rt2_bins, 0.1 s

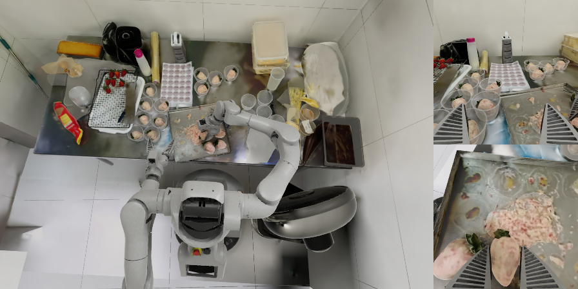R 425 42 32, -11 32 -94, 94 35 1, 48. L 340 260 177, 93 1 -37, 0 -100 -2, 119. Camera -40 -36 1334, 30 0 -95, 5 -100 2

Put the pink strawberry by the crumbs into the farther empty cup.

0 128 128 128 128 128 128 151 128 128 128 128 128 128 2
